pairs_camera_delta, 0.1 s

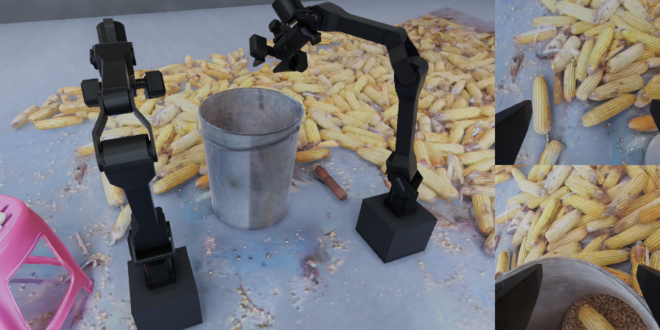R 55 -296 1016, -51 27 82, 86 11 50, 68. L -313 -175 880, -24 12 96, 94 -20 26, 86. Camera 761, -1 -82 -57

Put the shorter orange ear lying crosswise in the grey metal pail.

R: position x=+7 y=+13 z=+39 rotation rx=-4.9 ry=+5.1 rz=+4.0 grip=+1 | L: position x=+0 y=+0 z=+0
